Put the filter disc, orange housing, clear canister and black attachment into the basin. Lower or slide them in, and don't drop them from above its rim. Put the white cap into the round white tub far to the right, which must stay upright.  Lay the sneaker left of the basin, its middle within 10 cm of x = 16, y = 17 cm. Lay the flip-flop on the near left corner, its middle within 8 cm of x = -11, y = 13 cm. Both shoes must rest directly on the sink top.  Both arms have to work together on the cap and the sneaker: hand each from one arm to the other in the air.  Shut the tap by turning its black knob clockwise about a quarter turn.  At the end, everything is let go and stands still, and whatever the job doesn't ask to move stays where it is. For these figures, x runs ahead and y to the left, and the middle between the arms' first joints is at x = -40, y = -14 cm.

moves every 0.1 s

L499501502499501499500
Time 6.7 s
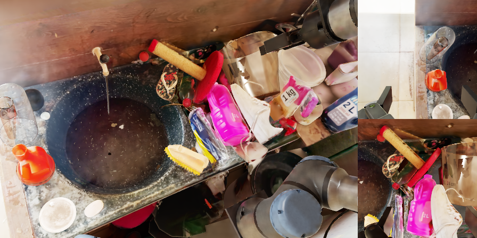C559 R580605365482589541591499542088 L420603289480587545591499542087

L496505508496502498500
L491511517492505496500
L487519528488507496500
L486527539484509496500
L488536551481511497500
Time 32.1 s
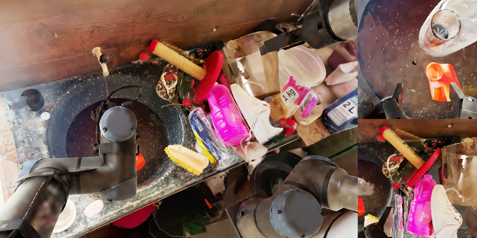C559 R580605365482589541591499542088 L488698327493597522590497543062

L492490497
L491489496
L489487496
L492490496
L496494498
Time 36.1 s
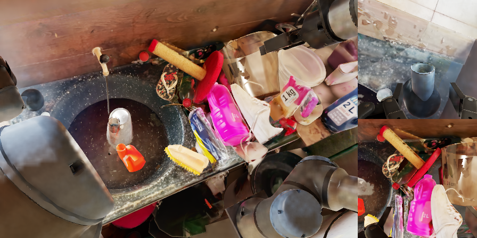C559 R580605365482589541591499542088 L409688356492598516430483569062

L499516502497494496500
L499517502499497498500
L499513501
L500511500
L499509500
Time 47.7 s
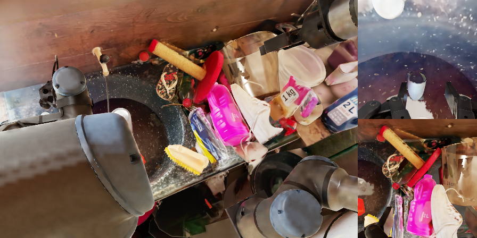C559 R580605365482589541591499542088 L454711359491598520516482597051

L499494499
hold
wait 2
L496497499499500500500
L486491499497500500500
L472482498494500499500
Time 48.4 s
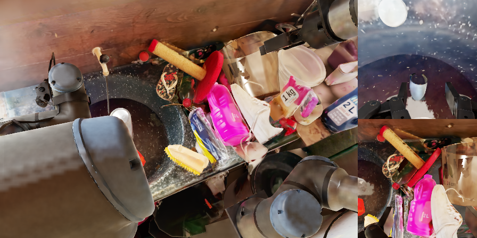C559 R580605365482589541591499542088 L451709358492598517516484597051

L460473496491500497500
L455467492490500496500
L455463489490500495500
L459463486491500496500
L467467486493499496500
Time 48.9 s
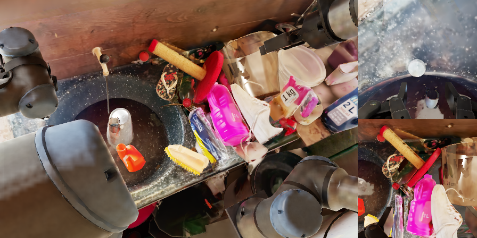C559 R580605365482589541591499542088 L432694353498600502515498599051

L479477490495500497500
L490489496
L497497500
hold
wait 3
L500506501500500500493
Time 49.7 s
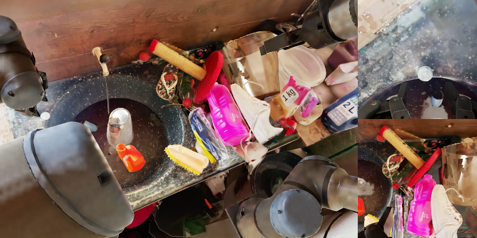C559 R580605365482589541591499542088 L428690352500600499515501599051

L500512501500500500493
L500517501500500500493
L501516500
L501515500
L501516500
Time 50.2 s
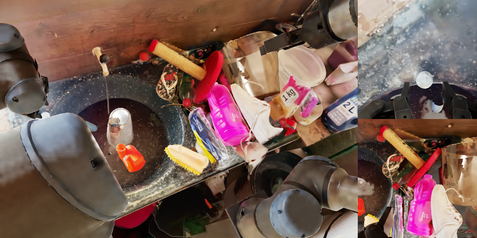C559 R580605365482589541591499542088 L427696352500600499515501599044

L501517500
L501516499
L501512499
L501510499
L501508500
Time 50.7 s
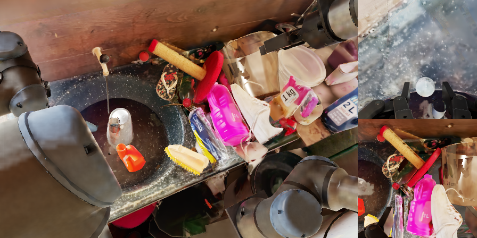C559 R580605365482589541591499542088 L427702352500600499515501599044

L501507499
L501505499
L502504499
L501503499
L501502499
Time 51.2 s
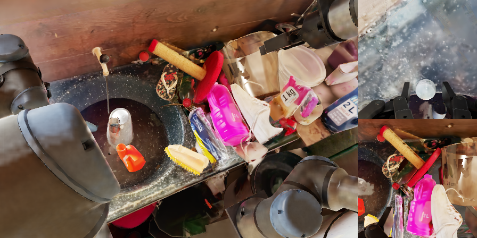C559 R580605365482589541591499542088 L427703352500600499515501599044

L501502499
L501502499
L501501499500500500460
L501500500500500500460
L501500500500500500460
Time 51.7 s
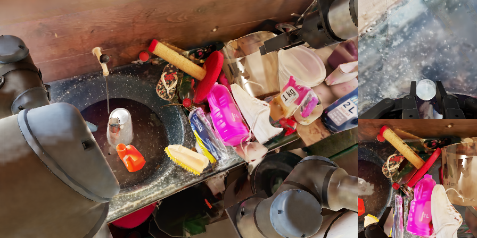C559 R580605365482589541591499542088 L428704352500600499515501599026

L500500501500500500473
L500500500500500500473
L500500500500500500473
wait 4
L500494500
L500488500
L500483501
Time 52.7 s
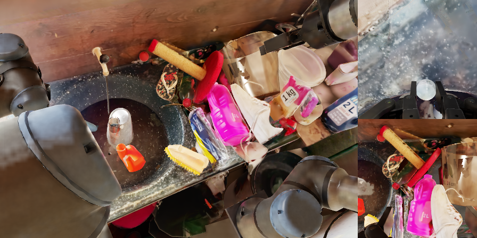C559 R580605365482589541591499542088 L428702352501600499515501599026

L499482501
L500482501
L499482501
L499488501
L499494501
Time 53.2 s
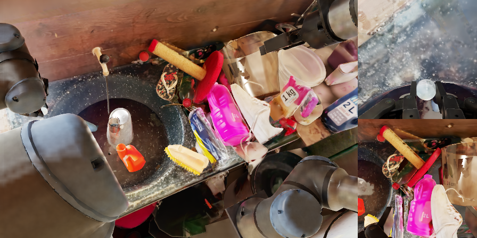C559 R580605365482589541591499542088 L428695352500600499515501599026

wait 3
L502499500
L509497498501503497490
L520494494502507493490
L531491490503512488490
L540487486505515485490
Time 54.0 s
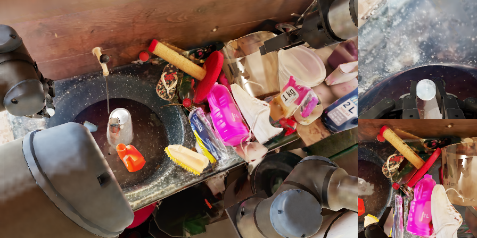C559 R580605365482589541591499542088 L436693350510599501525496597026

L548483484507518482490
L555478482509520480490
L560473482511521479490
L563468481514521478490
L564463482518520478490
